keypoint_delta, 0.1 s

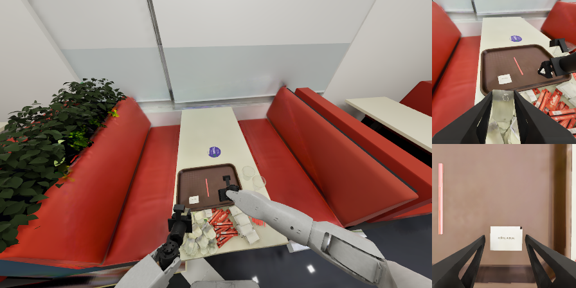R 70 829 402, -6 91 41, 99 0 16, 73. L -150 703 255, 5 48 88, 100 -1 -5, 39. Base. Camera 847, 0 70 72, 100 0 0

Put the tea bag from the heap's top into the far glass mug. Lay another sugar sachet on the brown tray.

R500499500496501500505500501 L495505498491486506513486506 B500500500
